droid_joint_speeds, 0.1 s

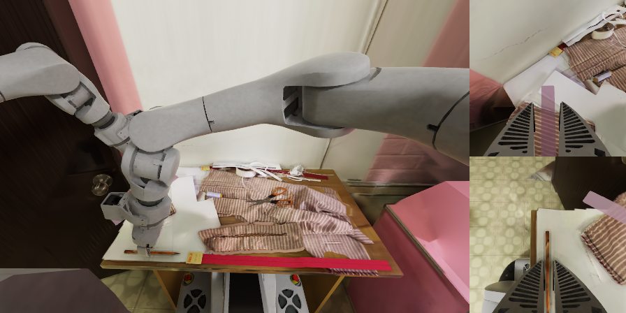R joints 5 13 -102 -83 105 -60 -17, 54 276 25, 4 29 -95, 100 -4 3, 16. L joints 8 76 73 -105 -65 69 -25, 308 312 115, 31 -25 -92, -61 -79 0, 48. Base. Camera -231 26 549, 81 1 -58, 0 -100 0

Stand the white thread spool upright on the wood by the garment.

[0.09, -0.05, 0.09, -0.05, 0.12, -0.04, 0.00, 0.86, 0.00, 0.00, 0.00, 0.00, 0.00, 0.00, 0.00, 0.58, 0.000, 0.000, 0.00]
